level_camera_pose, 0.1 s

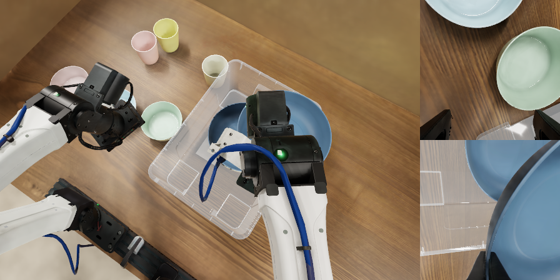R 97 541 118, 11 98 18, 51 -21 83, 4. L -216 629 240, 10 97 23, 78 -22 58, 64. Camera 755, -2 95 32, 100 2 0
R524635279511598518551479583004 L446657310510597523578478558064

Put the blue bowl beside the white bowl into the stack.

R512643287512597521547476585000 L449663312515598514572479566064
